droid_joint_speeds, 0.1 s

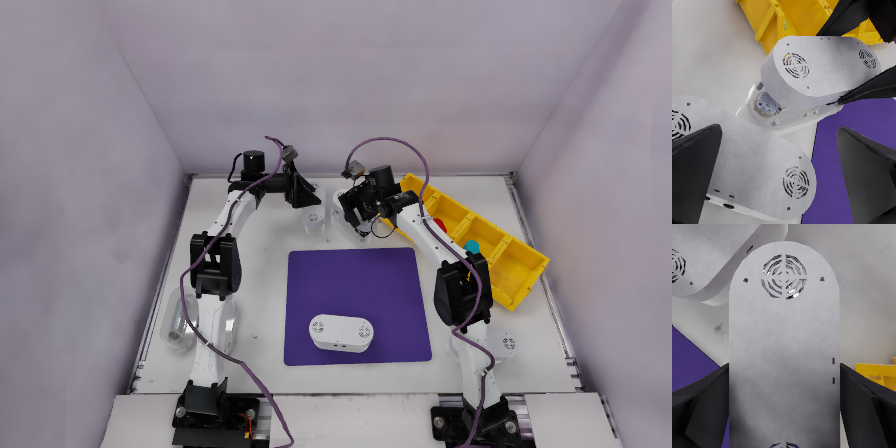R joints 24 134 119 -29 -15 -14, 534 -18 122, 53 53 -66, 71 -71 -1, 70. L joints -4 148 129 -14 71 3, 575 107 142, 21 -96 -18, -84 -28 47, 86. Camera -83 6 989, 55 3 -84, 4 -100 -1

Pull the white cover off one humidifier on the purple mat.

[0.00, 0.01, -0.04, 0.03, 0.00, 0.00, 0.68, 0.00, 0.00, 0.00, 0.00, 0.00, 0.00, 0.08]
